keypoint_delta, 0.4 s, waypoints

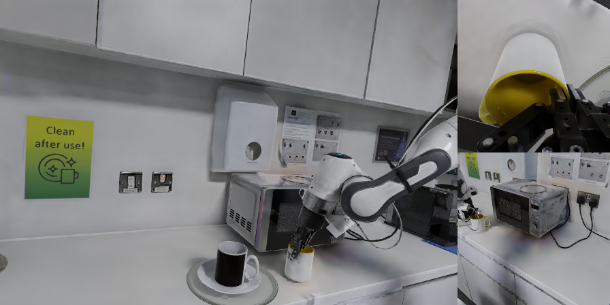R 251 384 852, -21 96 16, -63 0 -77, 8. Camera 474, 1 10 99, 99 -11 0

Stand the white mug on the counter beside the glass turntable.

R494507503496501493505501505
